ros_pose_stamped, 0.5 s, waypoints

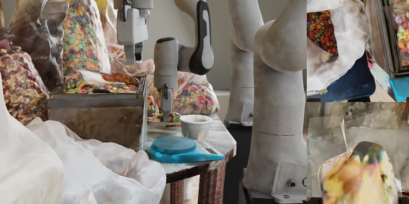R 303 -162 54, 1 1 -100, 14 -99 -1, 67. L 332 310 312, -2 -1 -100, -1 -100 1, 78. Camera 184 1150 386, 12 -97 -21, -99 -12 0
right_pose: {position: {x: 0.3025, y: -0.1617, z: 0.0542}, orientation: {x: -0.998, y: -0.070, z: -0.004, w: 0.004}}
right_gripper: {position: 0.0673}
left_pose: {position: {x: 0.3316, y: 0.3098, z: 0.3116}, orientation: {x: 1.000, y: -0.006, z: -0.010, w: 0.005}}
left_gripper: {position: 0.0779}

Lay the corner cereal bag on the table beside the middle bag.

right_pose: {position: {x: 0.3080, y: -0.1538, z: 0.0254}, orientation: {x: -0.998, y: -0.070, z: 0.000, w: 0.000}}
right_gripper: {position: 0.0640}
